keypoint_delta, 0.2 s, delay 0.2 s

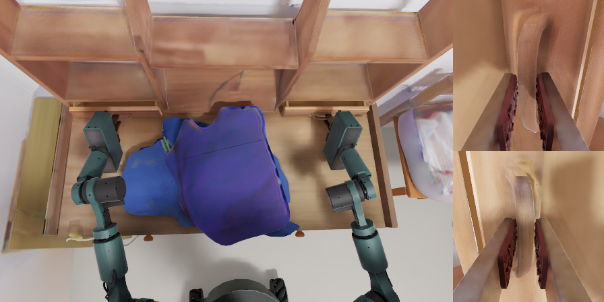R 342 757 294, -2 56 83, 2 83 -56, 12. L -305 751 281, -3 57 82, -1 -82 57, 12. Base. Camera 788, 3 97 24, 100 -3 0

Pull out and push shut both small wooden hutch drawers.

R499500528501510494500490507 L499500528501509493500490506 B500500500
